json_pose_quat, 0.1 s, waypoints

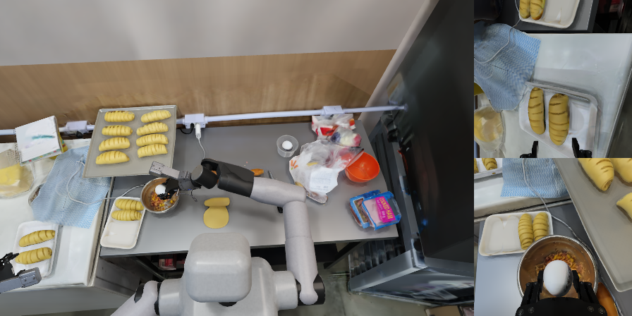R 409 254 139, 17 71 -68, 97 -24 -1, 45. L 147 726 150, 61 12 -78, -77 -16 -62, 55. Camera -97 -18 1144, 54 -3 -84, -6 -100 0
{"right": {"position": [0.409, 0.254, 0.139], "rotation": [0.249, -0.725, -0.563, -0.311], "gripper": 0.045}, "left": {"position": [0.147, 0.726, 0.150], "rotation": [0.254, -0.730, 0.598, -0.211], "gripper": 0.055}}

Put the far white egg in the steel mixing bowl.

{"right": {"position": [0.411, 0.261, 0.138], "rotation": [0.244, -0.724, -0.566, -0.309], "gripper": 0.038}, "left": {"position": [0.146, 0.727, 0.151], "rotation": [0.255, -0.730, 0.598, -0.211]}}
